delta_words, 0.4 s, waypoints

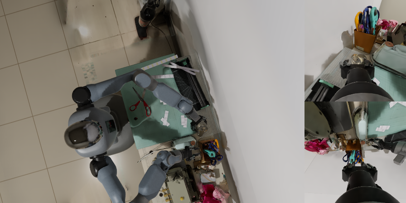R 266 1746 -268, 76 65 6, -8 0 100, 26. L 321 1966 -139, 48 70 -53, -74 0 -67, 83. Camera 1987, -2 100 2, 100 2 0

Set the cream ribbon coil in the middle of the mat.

R right 0 tipaway 0 open 1 L down 5 near 2 tipaway 0 close 41
